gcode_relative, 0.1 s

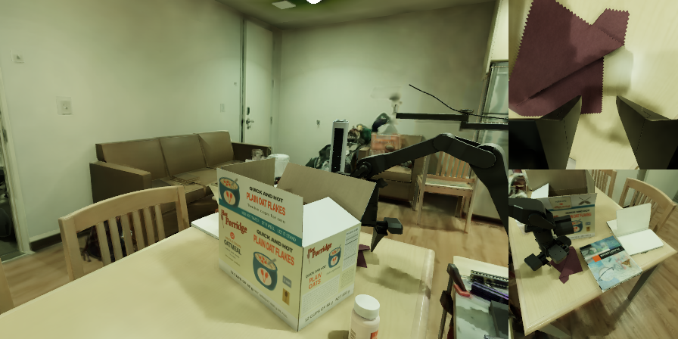R 372 -69 42, -3 1 -100, -94 -35 3, 41. Camera 231 753 448, 53 -82 -23, -84 -55 2

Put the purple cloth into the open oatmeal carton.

G91 G1 X-0.5 Y-0.4 Z-1.4
